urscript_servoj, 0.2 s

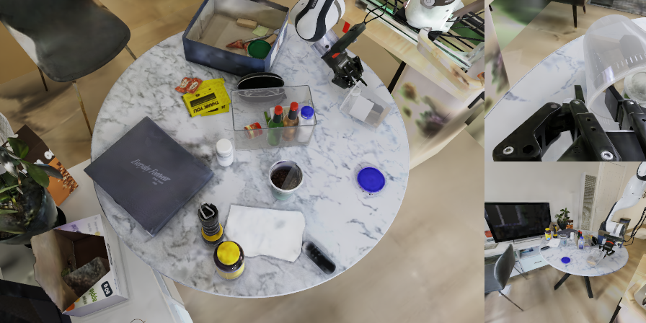R joints -19 38 -4 -131 59 111 4, 363 31 57, -10 88 -47, 99 13 2, 30. Camera 1200 360 1094, -30 -33 -89, -74 67 0
servoj([-0.3279, 0.6675, -0.0751, -2.2821, 1.0290, 1.9345, 0.0767])
rq_move(167)

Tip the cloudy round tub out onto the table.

servoj([-0.3468, 0.6440, -0.1037, -2.2669, 0.9822, 1.8972, 0.0969])
rq_move(169)
